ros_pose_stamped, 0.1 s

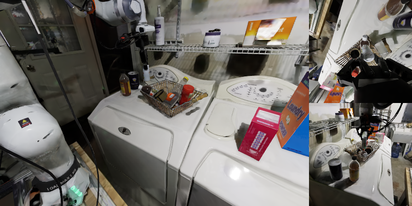R 556 76 240, 4 -11 -99, 78 63 -4, 41. Camera 44 -447 423, 63 58 -51, 66 -75 -4
pose: {position: {x: 0.5562, y: 0.0758, z: 0.2403}, orientation: {x: 0.429, y: 0.901, z: -0.039, w: 0.042}}
gripper: {position: 0.0413}

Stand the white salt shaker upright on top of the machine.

pose: {position: {x: 0.5117, y: 0.1007, z: 0.2353}, orientation: {x: 0.418, y: 0.907, z: -0.020, w: 0.040}}
gripper: {position: 0.0012}
